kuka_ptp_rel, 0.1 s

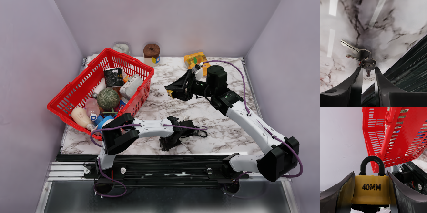R joints 28 75 65 -7 -36 72, 278 -10 319, 40 89 -24, 1 -27 -96, 47. L joints -68 113 74 -51 1 -3, 117 9 13, -1 -1 -100, -91 -42 1, 17. Camera -147 38 932, 49 -1 -87, 0 -100 1

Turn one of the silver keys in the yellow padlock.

R: GRIP(0.1)
L: PTP_REL {A1 -0.07, A2 -1.27, A3 1.96, A4 -3.14, A5 -0.02, A6 -0.09}
L: GRIP(0.0)
